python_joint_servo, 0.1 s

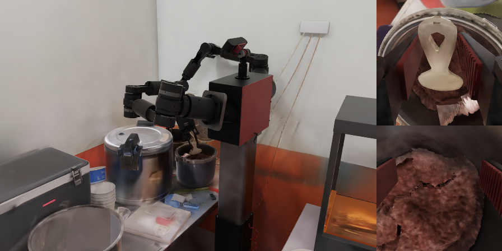R joints 6 64 117 63 -41 20 -6, 612 -266 176, 29 -1 -96, 64 -74 20, 73. L joints -5 89 -7 -71 -109 70 134, 252 -83 271, -29 -18 -94, 65 69 -33, 33. Camera -763 1386 1045, 55 -76 -34, -81 -59 0
right.servo_j([0.099, 1.116, 2.040, 1.100, -0.718, 0.345, -0.108])
right.gripper.move(0.073)
left.servo_j([-0.086, 1.545, -0.115, -1.245, -1.894, 1.218, 2.347])
left.gripper.move(0.033)

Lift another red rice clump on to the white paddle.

right.servo_j([0.098, 1.116, 2.040, 1.101, -0.719, 0.343, -0.110])
left.servo_j([-0.088, 1.539, -0.114, -1.260, -1.889, 1.213, 2.332])
left.gripper.move(0.000)
